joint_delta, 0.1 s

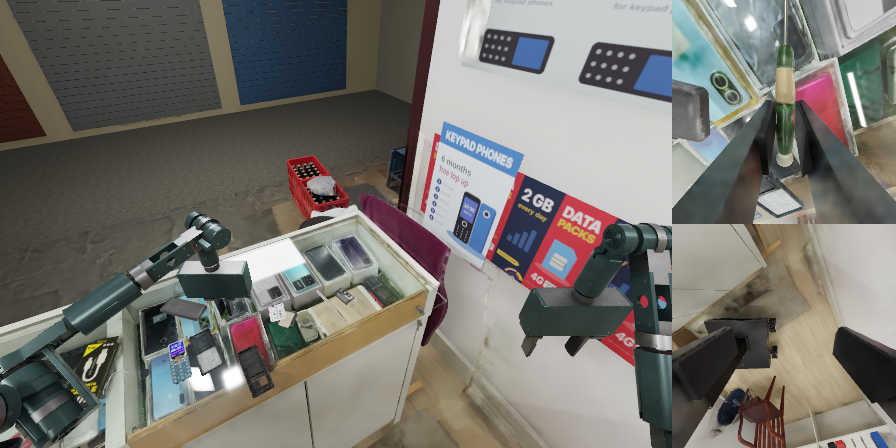R joints -71 72 101 -112 16 134 -5, 469 -430 102, -2 -2 -100, -1 -100 2, 80. L joints -130 -84 134 -70 -30 97 -38, 630 286 17, 1 0 -100, 1 -100 0, 14. Torso joints 216. Base. Camera 103 -2 694, 80 1 -60, 0 -100 0

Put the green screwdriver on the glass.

L500500500500500500500493 B500500500
